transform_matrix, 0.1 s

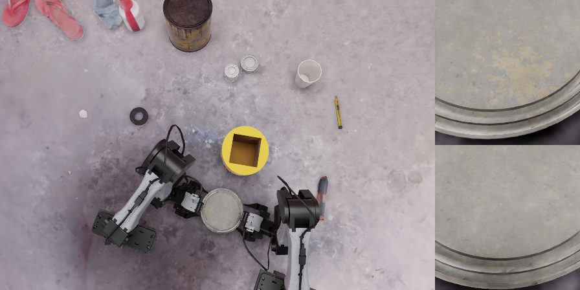R 164 -85 14, -1 79 -61, 100 1 0, 92. L 159 88 15, -2 -78 -62, -100 2 1, 91. Camera 235 35 1291, 12 5 -99, 34 -94 -1
right matrix: -0.008 1.000 -0.008 0.164 0.610 0.011 0.792 -0.085 0.792 0.002 -0.610 0.014; gripper: 0.092
left matrix: -0.006 -1.000 -0.023 0.159 -0.623 0.022 -0.782 0.088 0.782 0.009 -0.623 0.015; gripper: 0.091

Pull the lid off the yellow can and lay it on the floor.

right matrix: 0.011 1.000 0.008 0.161 0.614 -0.013 0.789 -0.117 0.789 -0.004 -0.614 0.018; gripper: 0.093
left matrix: -0.006 -1.000 0.004 0.161 -0.617 0.001 -0.787 0.118 0.787 -0.007 -0.617 0.018; gripper: 0.092
